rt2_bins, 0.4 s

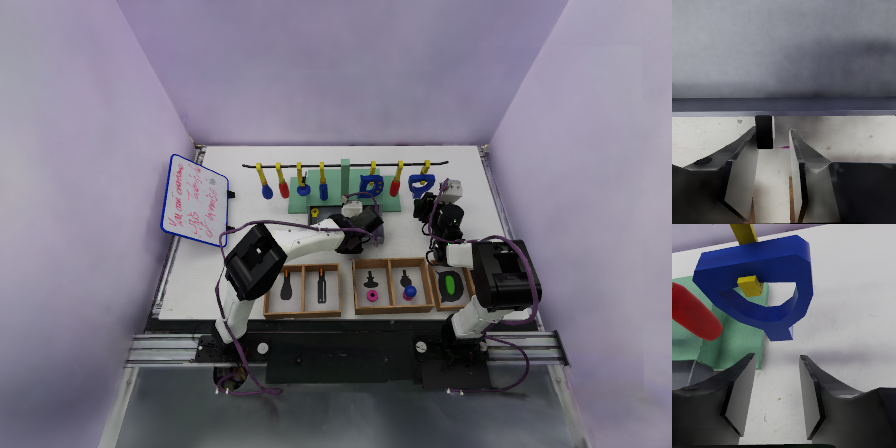R 429 -269 102, 97 9 -22, 3 -97 -23, 38. L 302 -24 34, 52 0 -86, -1 -100 0, 26. Camera -165 7 950, 52 1 -86, 0 -100 -1

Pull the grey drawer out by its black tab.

0 130 137 114 106 128 130 132 127 133 158 129 123 127 180
